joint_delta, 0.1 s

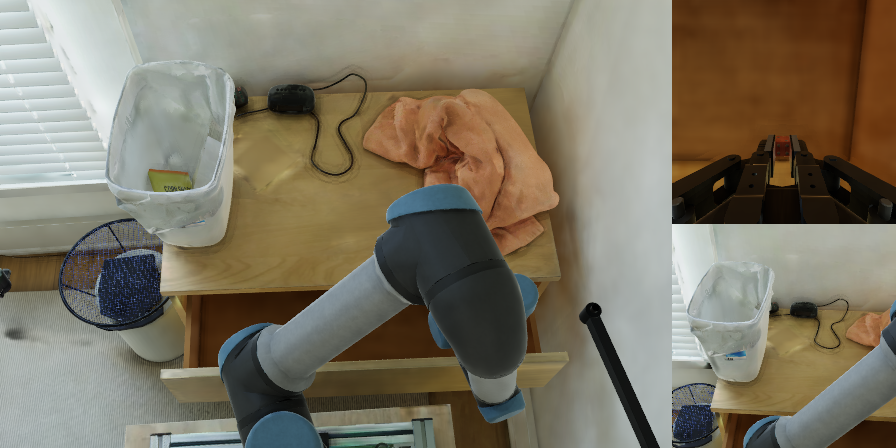R joints -253 -48 125 -167 -90 -72, 265 -412 -142, 0 0 -100, -1 -100 0, 13. Camera -198 -68 1357, 45 -2 -89, -5 -100 0

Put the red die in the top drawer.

R506572498430500505487
